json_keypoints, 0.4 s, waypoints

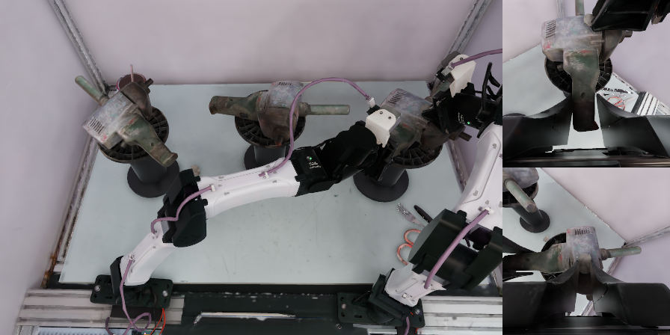R 378 -380 318, 74 50 -46, 64 -73 23, 24. L 301 -281 247, 63 -71 -31, -71 -69 13, 47. Camera -192 -49 967, 52 8 -85, 8 -100 -4
{"right": {"points": [289.3, -440.0, 373.2, 363.5, -363.9, 313.3, 391.9, -396.5, 323.4]}, "left": {"points": [225.4, -196.4, 284.4, 277.5, -304.6, 251.2, 325.0, -258.4, 242.5]}}

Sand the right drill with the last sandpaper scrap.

{"right": {"points": [311.1, -429.0, 365.5, 390.1, -362.8, 303.2, 403.4, -376.8, 308.3]}, "left": {"points": [226.8, -194.8, 285.0, 295.3, -286.7, 247.8, 310.1, -272.3, 245.2]}}
